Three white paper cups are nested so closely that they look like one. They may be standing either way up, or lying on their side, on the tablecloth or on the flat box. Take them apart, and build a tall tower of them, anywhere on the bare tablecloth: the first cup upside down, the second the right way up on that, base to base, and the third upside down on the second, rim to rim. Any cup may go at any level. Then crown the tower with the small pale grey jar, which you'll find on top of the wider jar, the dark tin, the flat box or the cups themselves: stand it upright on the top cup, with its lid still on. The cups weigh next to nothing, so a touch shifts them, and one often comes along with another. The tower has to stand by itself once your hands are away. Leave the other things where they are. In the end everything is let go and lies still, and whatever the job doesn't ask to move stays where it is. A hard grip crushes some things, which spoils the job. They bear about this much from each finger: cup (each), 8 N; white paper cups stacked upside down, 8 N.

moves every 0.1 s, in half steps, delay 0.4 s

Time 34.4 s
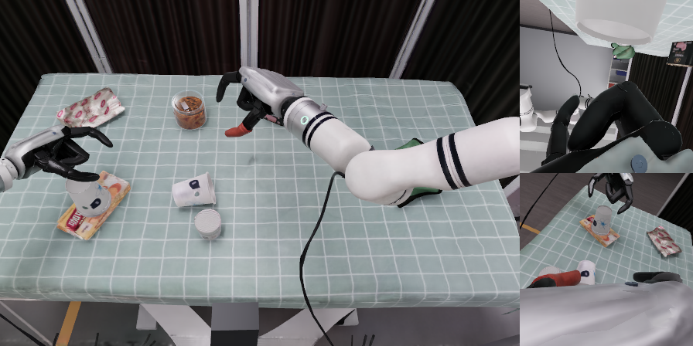C557 R492620360422562489468476592061e579554302 L429637344597522495502515599074e383558271

R531504520507494462500 L465516502508508524500
R531512520507496462500 L464518500508508524500
R531514520507496464500 L464518500508508524500
R530518517507494464500 L464516500508508524500
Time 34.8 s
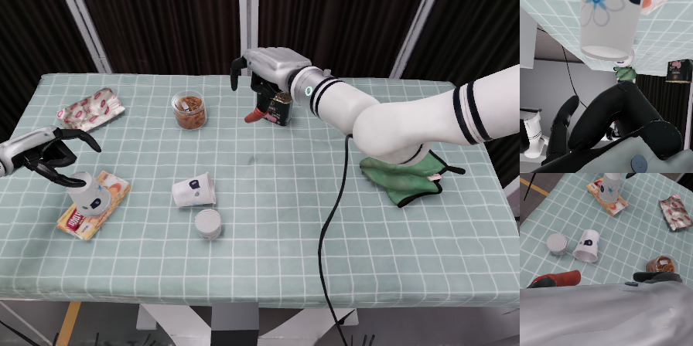C557 R499617365442581490458481589061e574539302 L422641344591540490507509599074e383557271

R528516516508494467500 L468516499507508522500
R515510512506496479500 L477510500503504514500
R511510506502498484500 L481508500502502511500
R514510507502498482500 L481510500503504514500
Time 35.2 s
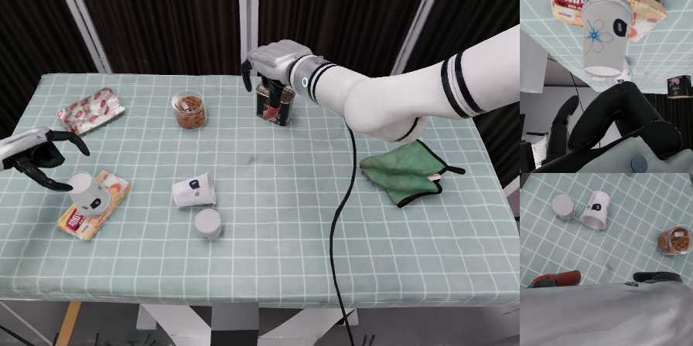C557 R506621369466594492451490587060e566532302 L415645344581557488512504599074e383557271

R512510507504496484500 L483508500504504512500
R509508505503496486500 L485504501503502510500
R507508505502498488500 L489504500502502507500
R505506504501498490500 L489504502502502505500
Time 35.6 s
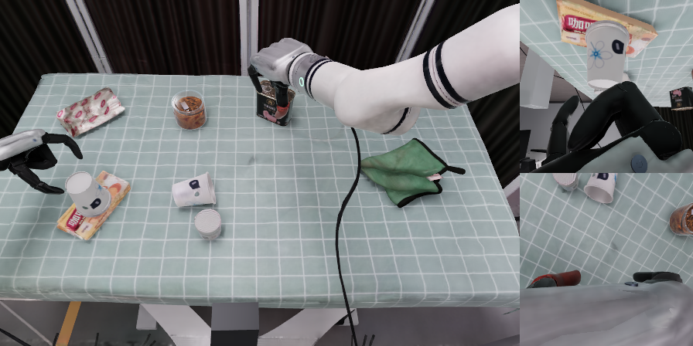C557 R510623372481598495449495586060e560529302 L411648343574566487515503599074e383557271

R507508505502498488500 L487504502504502508500
R509506505503498486500 L490506499503504510500
R502504501501498492500 L494502500
L495500502
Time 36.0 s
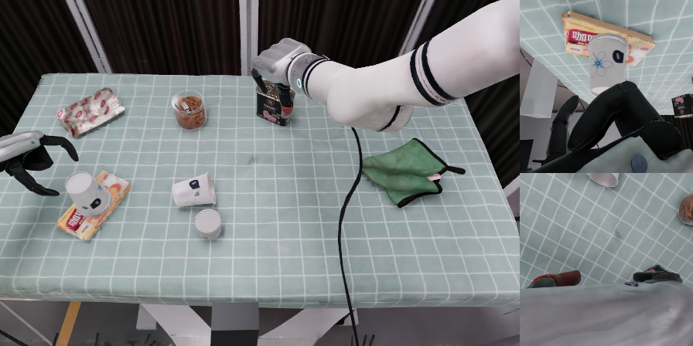C557 R513625373489599496447498585060e556528302 L408649344570570487517502599074e383557270

hold
hold
hold
hold
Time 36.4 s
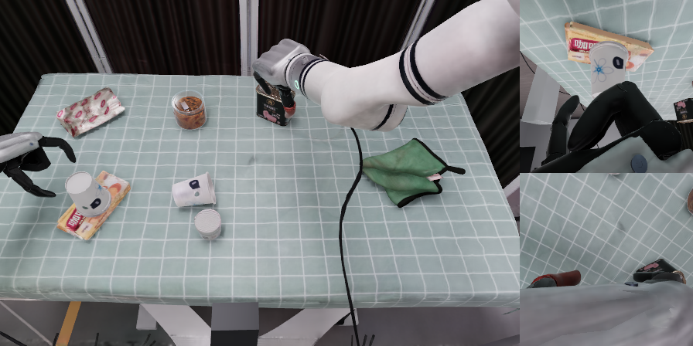C557 R514625373495600497447500584060e554528302 L407650344567573487518501598074e383558270

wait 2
L509506499501500498495
L518514498501500498495
L520520497500498500493
L518518496500498500493
L516514497499498497493
L511512498499498497493
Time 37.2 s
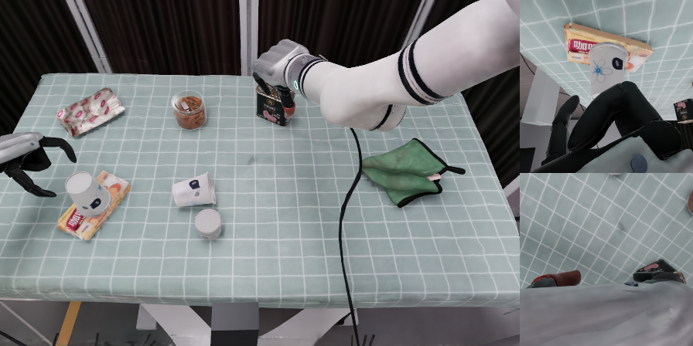C557 R513625373495600497446500584060e553528302 L409651343567573487519501598075e383558270

L509512499500498500495
L509512499
L510510497
L510510497
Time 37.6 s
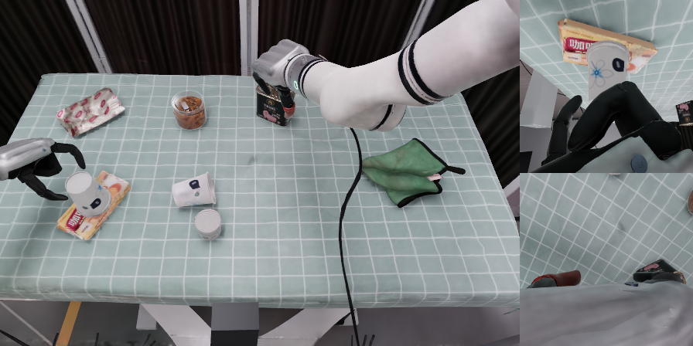C557 R513625373495600497446500584060e553528302 L412654343567573487518501598064e383561270

L507508498
L503504499
hold
hold
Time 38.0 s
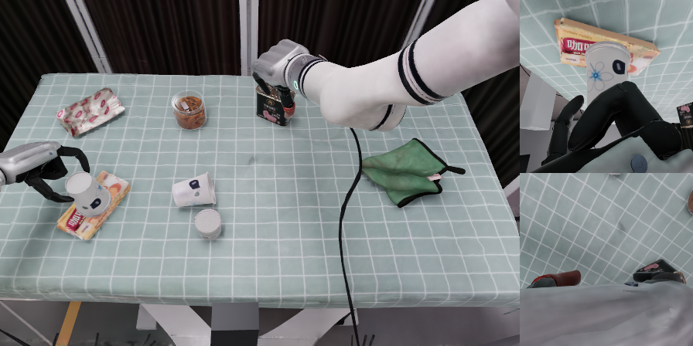C557 R513625373495600497446500584060e553528302 L414656343567573487518501598062e383562270

hold
R500500500500500500531 L500500500500500500495
R500500500500500500531 L500500500500500500495
R500500500500500500515 L500500500500500500493
R500500500500500500505 L500500500500500500493
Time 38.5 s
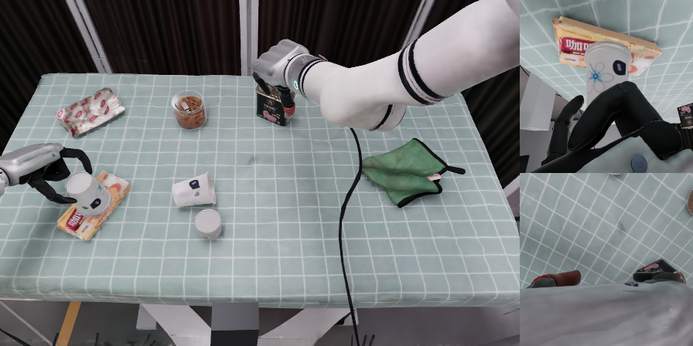C557 R513625373495600497446500584060e553528302 L414657342567573487518501598062e383563269

L500500500500500500494
hold
hold
hold
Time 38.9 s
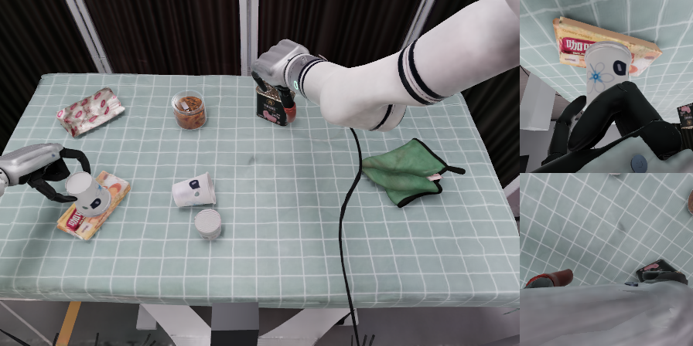C557 R513625373495600497446500584081e553528302 L414657342567573487518501598050e383563269

hold
R494504498496504505500 L500488500
R487510495493506508500 L500478500
R476518491487510512500 L497452503
R467524486483514517500 L496434501
R471520487486512516500 L495440502
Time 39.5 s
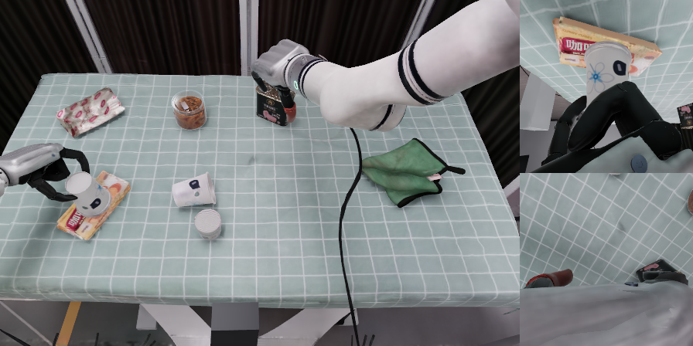C557 R513626373494600496447500585081e553528302 L415656342568573487518501598047e383561269

R472520488486512514500 L499440504
R471520487484514515500 L501432503
R469520487483512517500 L501430504
R469526485482514519500 L522454521
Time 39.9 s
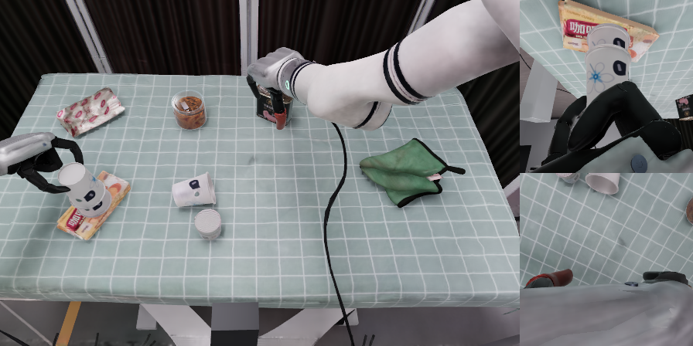C557 R508630371484598487454504589081e551530302 L414645342568573487518501598047e382552268

R470534483480518520500 L546472538
R479528486485512514500 L542480530
R485524488487510512500 L537502528501502498500
R485528488486512516500 L544524533
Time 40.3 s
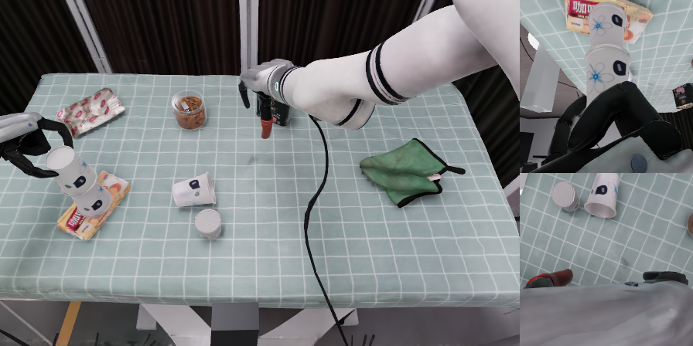C557 R502634369470593479463509592081e548533303 L416634344567573487517501598047e382543268

R485534484484512515500 L559528538
R491522488490508509500 L537516526
R491522490490510511500 L535518525498502499500
R487528489486514514500 L543530535
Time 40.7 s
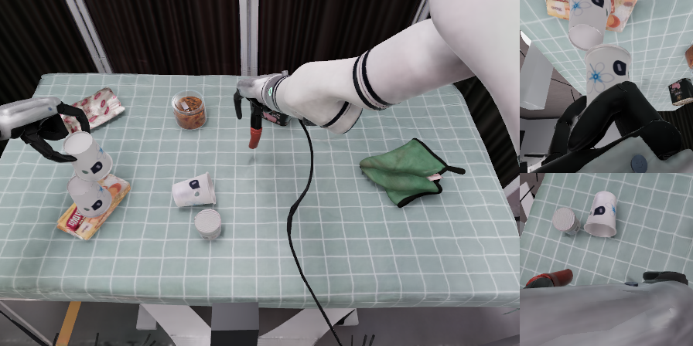C557 R497641365457585471470517594081e547537304 L426635352567573487519500598047e383544272

R486534485484514515500 L557532537
R490522488490508511500 L536520524
R491522488490508511500 L536522524501502498500
R487528489486512514500 L543530535
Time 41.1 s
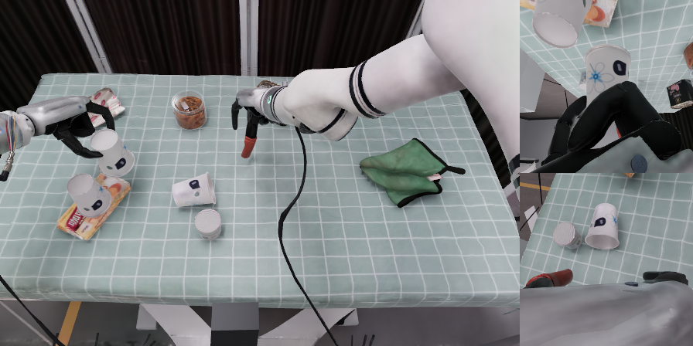C557 R495645363448580468475522594081e548541305 L433639357566573486520501598047e385551276

R486534485484514515500 L557534537
R491522488488508509500 L538520524
R491524490488508510500 L536522524
R486528491486512514500 L540530531
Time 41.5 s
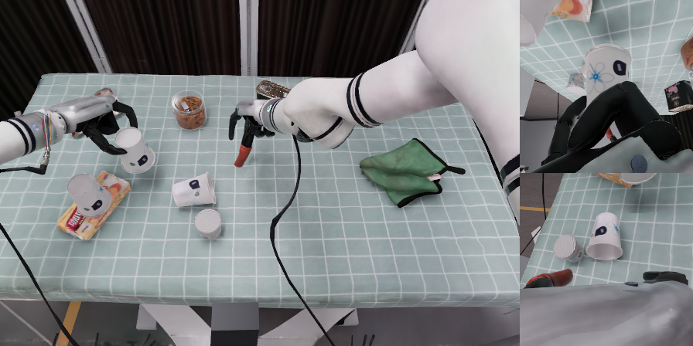C557 R493650361439571466480528594081e549546306 L442645363566573485521501598047e389558282

R486532485486514514500 L549530530499502497500
R490522488490510509500 L534522523
R491522488488510510500 L517524512
R489524490487510512500 L511526506
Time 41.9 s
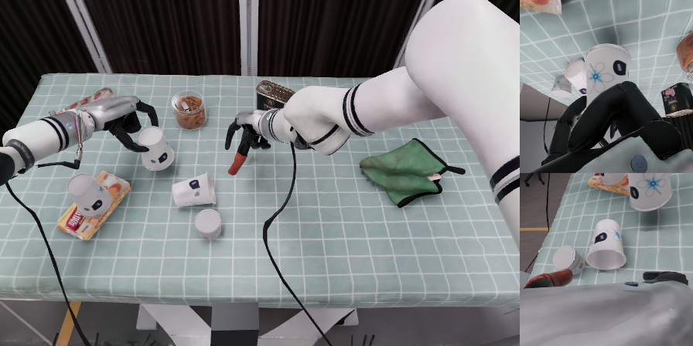C557 R490656359431562464484535592081e549551306 L450651369567573486521500598047e395566287

R491526488488510510500 L509524505
R493520491490508509500 L509518505
R496516494493506508500 L507512505
R496514494494506506500 L506510502
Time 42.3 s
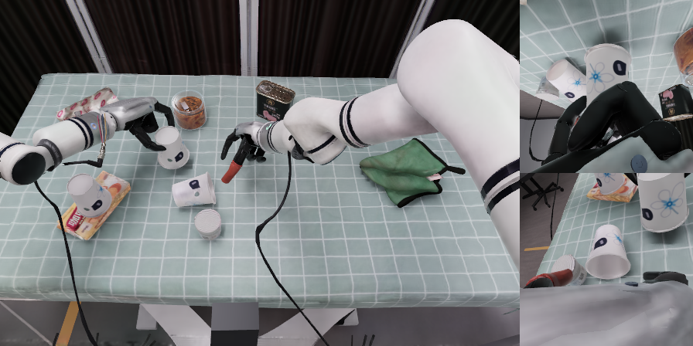C557 R487660356424554464487541590081e549557306 L455656372568572485521501598047e401571291

R494514494494506506500 L502510501
R496514494494506506500 L502512501
R496514494494506506500 L502512501
R498508495496504505500 L502508501
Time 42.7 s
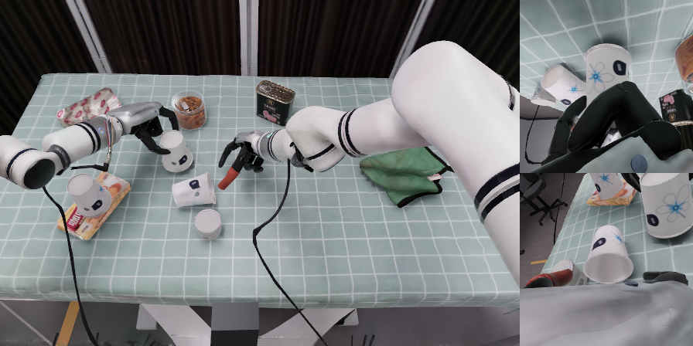C557 R485664355419547465489546588081e549562306 L456659373568572485521501598047e404574292

R499504497
hold
hold
hold
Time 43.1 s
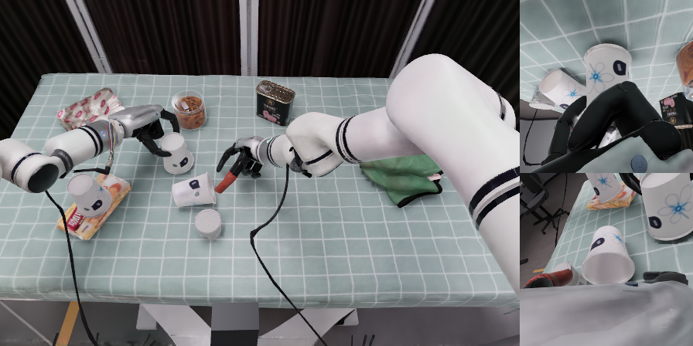C557 R484666354416543466489548587081e549564306 L456662373568572485521501598047e405575292

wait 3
R493506495500502500495
R482512491500500500495
R474514489
R474510491
R476508489
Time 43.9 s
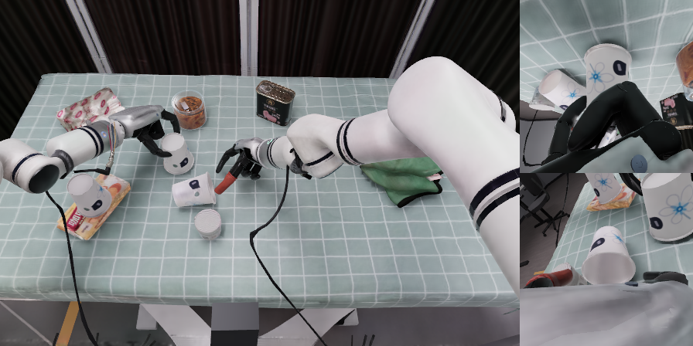C557 R484666354416543467490548587082e549565305 L456661373567572485521501598046e405575292

R481508493
R485506495
R487504495
R487504495
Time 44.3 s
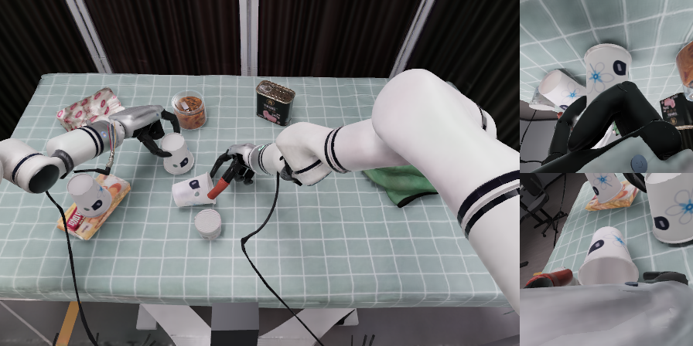C557 R480669351416543466489549587082e546567304 L456661373567572485521501598046e405575292

R484504496
R488504498
R492502497
hold
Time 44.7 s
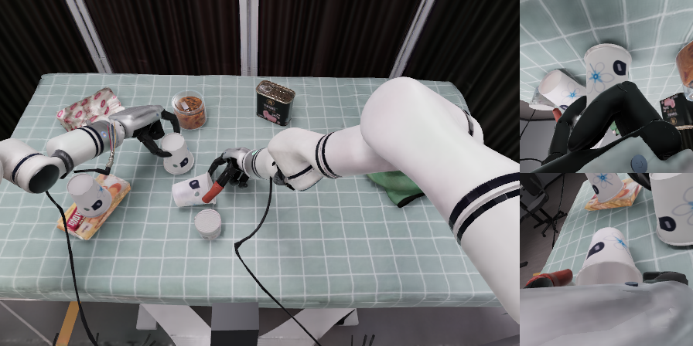C557 R477670350416543466489549587082e543569304 L456661373567572485521501598046e405575292

hold
hold
hold
R498498499499500502495 L500500500500502500539
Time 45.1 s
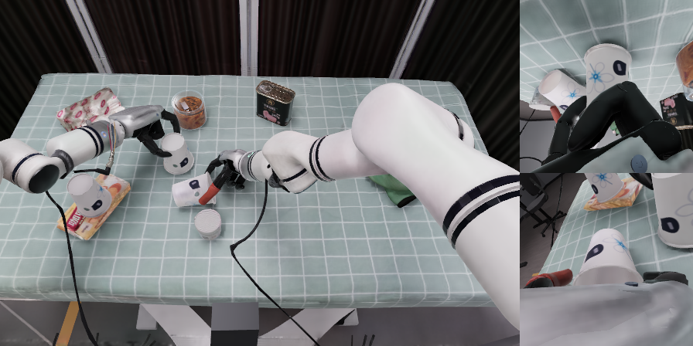C557 R476671350416543466490548587081e542569303 L456661373567572485521501598046e405575292

R498498499499500502495 L500500500500502500539
R502500501500500500493 L498500499501500503519
R502500501500500500493 L500498500500500500505
R500500500500500500493
R500500500500500500493 L496500501
R500500500500500500493
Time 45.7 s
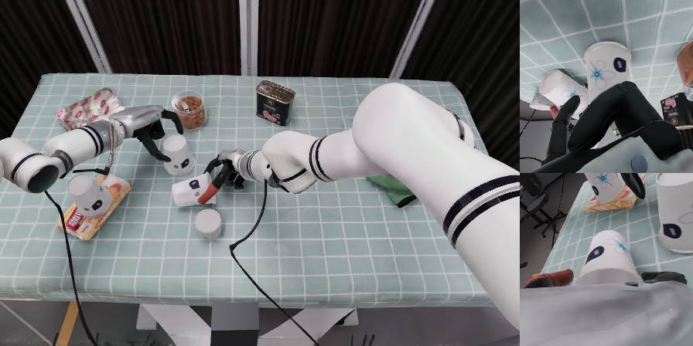C557 R475671350416542466489548587075e542569303 L456662373566574485523500597074e405575293

hold
hold
hold
hold
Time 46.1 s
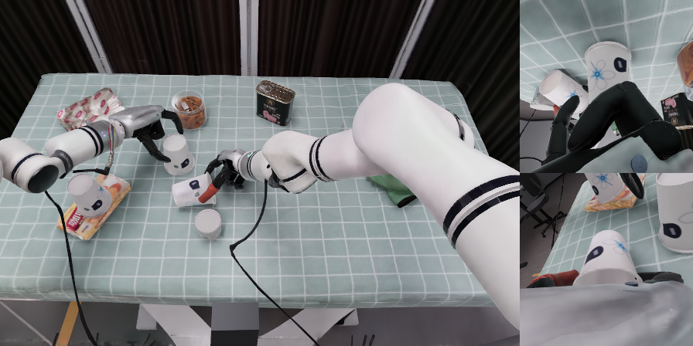C557 R475671350416542466489548587062e542569303 L456661373567573484522501597075e405575292

R500490500 L490490503
R500480500 L481480506
R498458506505496498500 L465466509
R497442508508494494500 L459456507
R493446514517486489500 L457462502502500507500
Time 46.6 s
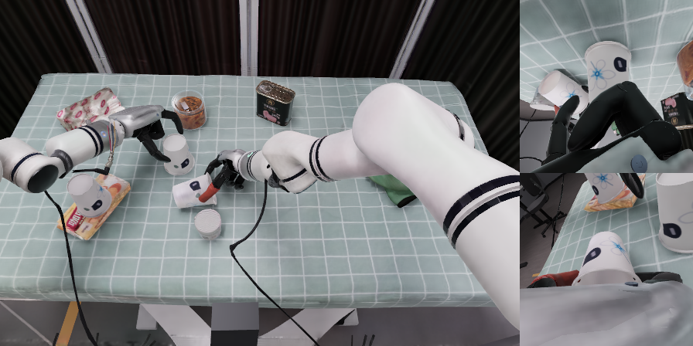C557 R476671349416542466489549587061e542568304 L455661373568572484522501598075e404573293

R490460516522480485500 L464474493504500508500
R489468513526478482500 L470482483501498504500
R489470513526476482500 L469488480500500506500
R490470516526476482500 L471488481500498506500
